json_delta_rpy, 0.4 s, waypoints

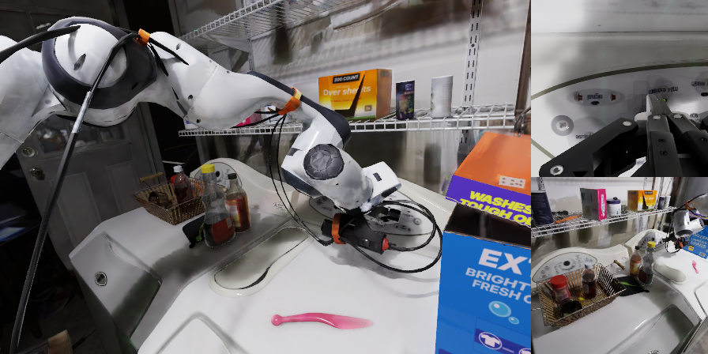R 805 -174 75, 75 6 -66, -9 100 -1, 0. Camera 198 -479 417, 60 75 -29, 75 -65 -12

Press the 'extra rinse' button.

{"arm": {"position": {"x": 0.3, "y": 0.6, "z": 1.7}, "rotation": {"roll": 0.4, "pitch": 0.0, "yaw": 0.7}}}
